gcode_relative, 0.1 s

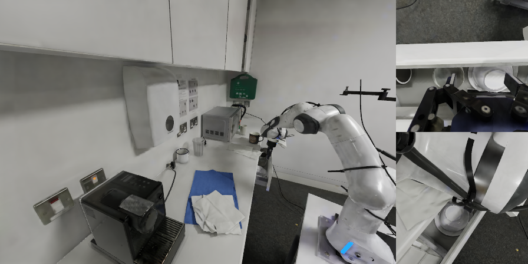R 490 -467 -64, 7 3 -100, -25 97 1, 87. Camera 228 782 606, 60 -71 -36, -76 -65 0

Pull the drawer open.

G91 G1 X0.1 Y0.0 Z-2.8
